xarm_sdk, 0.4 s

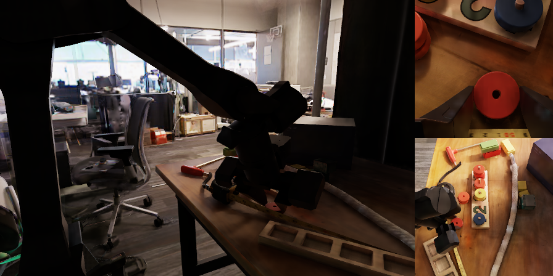R 387 -1 17, 50 15 -85, 30 -95 1, 33. Camera 26 -325 249, 54 82 -21, 83 -55 -2
arm.set_servo_cartesian([386.6, -0.9, 16.5, 179.5, -31.7, 17.7])
arm.set_gripper_position(330)

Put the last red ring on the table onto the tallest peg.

arm.set_servo_cartesian([386.8, -0.2, 36.2, 179.4, -31.7, 18.1])
arm.set_gripper_position(299)
